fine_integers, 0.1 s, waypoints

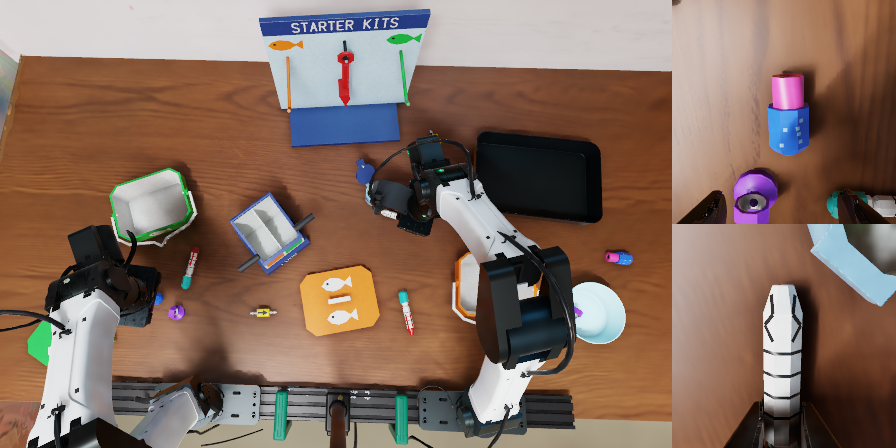R 381 -135 18, 3 16 -99, 96 -28 -1, 13. L 192 376 82, 1 17 -98, 100 -10 -1, 45. Camera 145 6 874, 25 1 -97, 3 -100 0
38112,-13473,1760,-24179,-18213,-1884,1317,19179,37553,8233,-22341,-20217,-1886,4501

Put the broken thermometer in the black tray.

38145,-13482,1848,-24148,-18279,-2086,0,19200,37485,8262,-22348,-20255,-1852,4618
